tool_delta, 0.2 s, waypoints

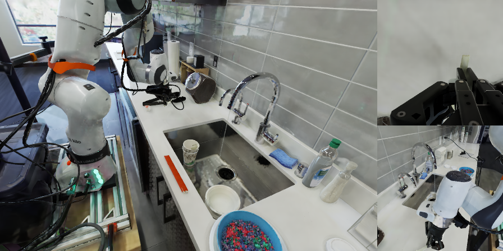R -117 538 1053, 8 96 28, -96 0 26, 8. Camera 774, 3 55 83, 100 -5 0

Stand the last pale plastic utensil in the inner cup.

R503500500500500500492
